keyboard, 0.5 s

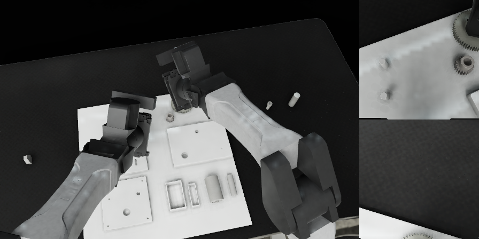R 7 732 431, -29 77 56, 89 0 46, 30. L -103 736 310, 14 77 63, 98 0 -22, 11. Camera 763, 0 89 46, 100 0 0

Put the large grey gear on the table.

R> x30 L> a48 r38 s1 i4 q5 l1 x11
